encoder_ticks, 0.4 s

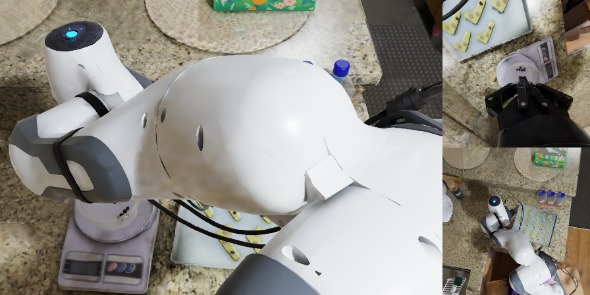R joints 14 14 3 -117 2 131 -24, 561 176 88, -1 2 -100, -65 76 2, 6. Camera 90 180 812, 55 -24 -80, -37 -93 2
2209,2213,2078,719,2066,3539,1777,6

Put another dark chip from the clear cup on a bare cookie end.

2160,2131,2034,662,2073,3514,1795,0
